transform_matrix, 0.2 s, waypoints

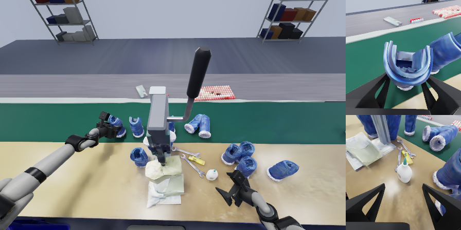R 345 -379 72, 58 58 -58, 71 -70 0, 88. L 637 207 91, 77 -29 -57, -36 -93 0, 65. Camera 172 -161 739, 65 3 -76, 2 -100 -2
right matrix: 0.405 0.710 0.576 0.345 0.413 -0.704 0.577 -0.379 0.815 0.004 -0.579 0.072; gripper: 0.088
left matrix: 0.530 -0.355 0.770 0.637 -0.199 -0.935 -0.294 0.207 0.824 0.003 -0.566 0.091; gripper: 0.065

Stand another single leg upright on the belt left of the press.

right matrix: 0.405 0.710 0.576 0.345 0.414 -0.704 0.577 -0.379 0.815 0.005 -0.579 0.072; gripper: 0.090
left matrix: 0.524 -0.347 0.778 0.645 -0.194 -0.938 -0.287 0.204 0.829 0.000 -0.559 0.081; gripper: 0.024
